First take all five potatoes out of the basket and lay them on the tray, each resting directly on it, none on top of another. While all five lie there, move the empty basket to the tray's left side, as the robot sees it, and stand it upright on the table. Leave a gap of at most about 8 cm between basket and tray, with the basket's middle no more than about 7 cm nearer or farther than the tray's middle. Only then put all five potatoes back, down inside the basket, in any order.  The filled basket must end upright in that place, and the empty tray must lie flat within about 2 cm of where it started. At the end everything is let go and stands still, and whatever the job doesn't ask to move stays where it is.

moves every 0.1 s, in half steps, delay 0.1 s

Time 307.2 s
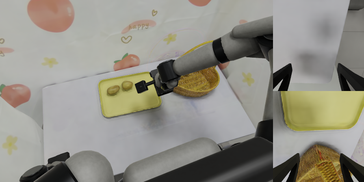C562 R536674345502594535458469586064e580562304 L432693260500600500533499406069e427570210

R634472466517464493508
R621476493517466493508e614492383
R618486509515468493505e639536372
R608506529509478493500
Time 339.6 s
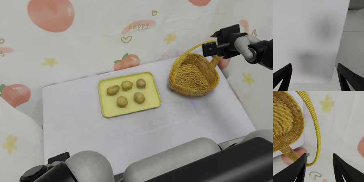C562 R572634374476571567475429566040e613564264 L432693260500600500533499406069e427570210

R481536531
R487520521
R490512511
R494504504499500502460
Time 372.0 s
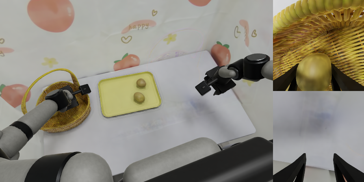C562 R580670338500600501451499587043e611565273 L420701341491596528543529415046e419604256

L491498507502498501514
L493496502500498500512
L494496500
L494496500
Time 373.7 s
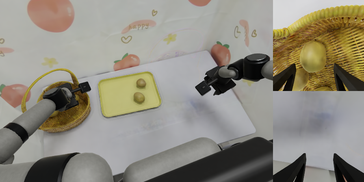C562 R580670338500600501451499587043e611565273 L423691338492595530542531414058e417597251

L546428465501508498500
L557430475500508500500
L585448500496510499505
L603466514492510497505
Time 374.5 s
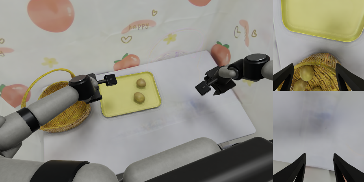C562 R580670338500600501451499587043e611565273 L461677343496598520531520407064e426595266

L630522564487510502500
L632522565487510502500
L635524563489510502500
L635524561489510502500
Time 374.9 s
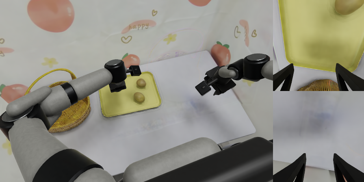C562 R580670338500600501451499587043e611565273 L482681355496599512527513405064e440600284

L624518551489508501500
L614512544493508502500
L585502529496506501500
L565498514
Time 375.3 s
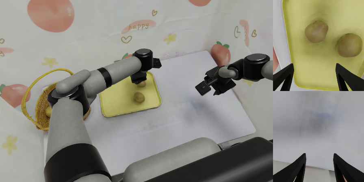C562 R580670338500600501451499587043e611565273 L504683364495600507523508403064e459603296

L534498505
L508502503
L498504499
L498504499
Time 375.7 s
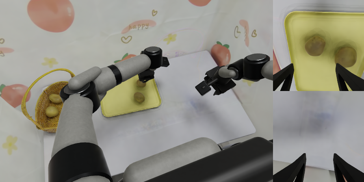C562 R580670338500600501451499587043e611565273 L507683365496600507523507403064e463603298

hold
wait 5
L496532499498508499500
L494562494496514501500
L494576500494518500500
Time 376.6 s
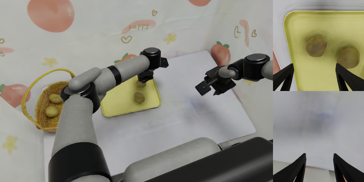C562 R580670338500600501451499587043e611565273 L505688364495600505518506402064e463605298

L501566515495522496500
L508548513501516498500
L509538499503508499500
L515530493503506499500
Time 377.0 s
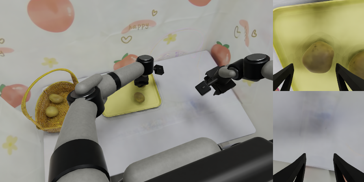C562 R580670338500600501451499587043e611565273 L504700366497600505508505400064e465611298

L510524497
L506518502
L506518502
L508510503501502498465
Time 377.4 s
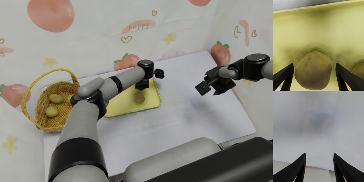C562 R580670338500600501451499587043e611565273 L504704366496600505508505400064e466614297

L508502503501502498465
L508496503503502499478
L508496503501502498484
L506496502501500498484
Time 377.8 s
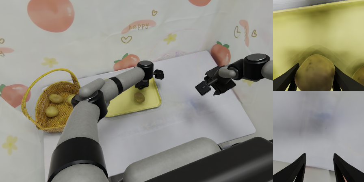C562 R580670338500600501451499587043e611565273 L504705366497600505507505400046e466614297

L506498502501500498484
L504498499
hold
hold
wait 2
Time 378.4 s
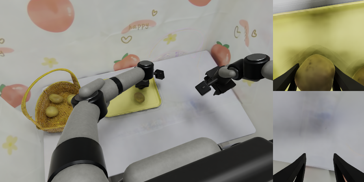C562 R580670338500600501451499587043e611565273 L505705366497600506506506400046e465613297

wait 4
L498486499
L496470499500502500490
L477456492497504501490
L453450490496506505490
L423446478496512507490
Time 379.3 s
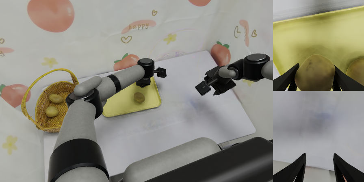C562 R580670338500600501451499587043e611565273 L504697365498600506502506400046e460608296

L405442469494516506490
L384440462491520507490
L366442458492522510490
L364450447493522508490
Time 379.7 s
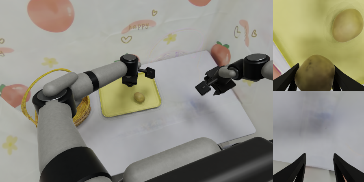C562 R580670338500600501451499587043e611565273 L485686358495600503486502401046e446596288

L366454441491524507490
L365464437491524507490
L365468437493524508490
L364482434492526510490
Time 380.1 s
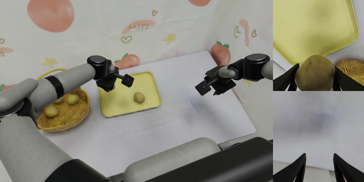C562 R580670338500600501451499587043e611565273 L458678344491600498464495407046e432583273

L365490430492526510490
L370506428492528510490
L374520429492528510490
L379540433492526510490
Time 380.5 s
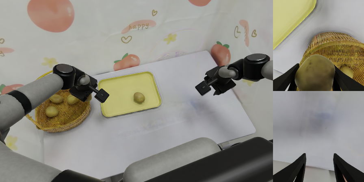C562 R580670338500600501451499587043e611565273 L438680332486599496447489416046e426579262

L381554434492526512490
L403566437490522509490
L424568444491518507490e484536490
L447558465494514504490e488534498
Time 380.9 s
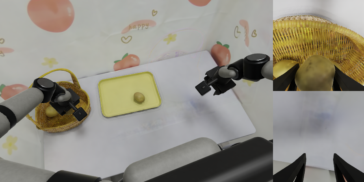C562 R580670338500600501451499587043e611565273 L417693320478597495433481428046e424583258

L459552471495508502490
L471538486
L482530492497504501490
L492526497
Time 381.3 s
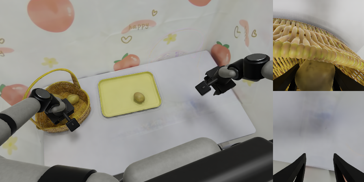C562 R580670338500600501451499587043e611565273 L412699317477597494431479430046e422587258

L496522499
L495510502499500502514
L494502506501500503514
L492498506501500503512
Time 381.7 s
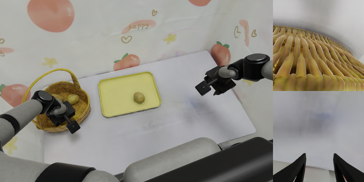C562 R580670338500600501451499587043e611565273 L412702316477597493431479431057e423589259

L493500502
L493500502
L495500502
L495500502
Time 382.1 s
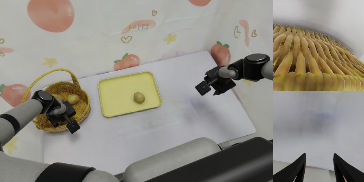C562 R580670338500600501451499587043e611565273 L412702316477597493431478431058e423589259

hold
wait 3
L504484501
L508468503
L518452504
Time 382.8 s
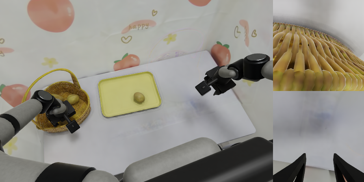C562 R580670338500600501451499587043e611565273 L413699318476597494430479432058e423587258

L516442503501496498500
L532430507501496496500
L545420509501496496500
L577422522503496492500
